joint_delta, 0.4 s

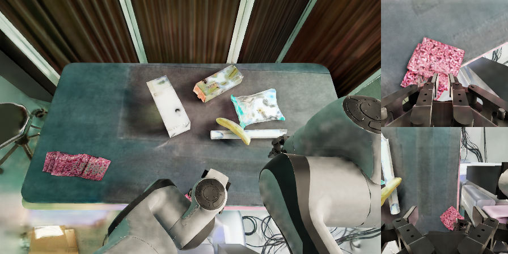R joints -1 -40 0 -154 1 112 44, 323 -254 300, -3 2 -100, -100 1 3, 85. L joints -78 8 25 -154 -10 162 -60, 264 -73 62, 2 -2 -100, -48 -87 1, 17. Camera 206 -25 866, 41 0 -91, 0 -100 -1

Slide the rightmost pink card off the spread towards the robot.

L547557460555457482641501
